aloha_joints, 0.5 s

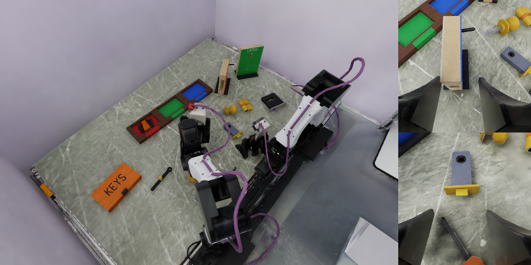R joints 84 106 43 -42 71 107, 169 -90 28, 93 -16 -32, -18 -98 -4, 78. L joints -31 84 39 21 22 9, 319 43 130, 53 -76 -37, -81 -58 2, 55. Camera -47 446 939, 36 -41 -84, -75 -67 0
[-0.543, 1.467, 0.680, 0.360, 0.384, 0.156, 0.61, 1.474, 1.846, 0.752, -0.730, 1.239, 1.873, 0.87]

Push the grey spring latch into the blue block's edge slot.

[-0.540, 1.488, 0.707, 0.386, 0.349, 0.158, 0.61, 1.488, 1.853, 0.741, -0.762, 1.329, 1.881, 0.87]
